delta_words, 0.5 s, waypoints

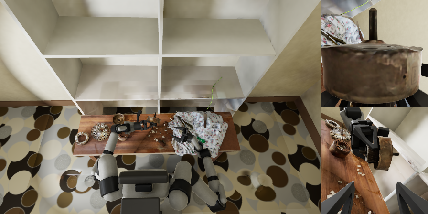R 102 1132 485, -90 5 43, 33 -55 76, 54. L -32 1156 548, 99 3 16, 10 -89 -44, 51. Camera 1342, 1 86 51, 100 -1 0

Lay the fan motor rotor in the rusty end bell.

R right 1 down 6 near 4 tipright 1 open 1 L left 4 down 8 near 11 tipaway 5 cw 2 tipleft 4 close 41
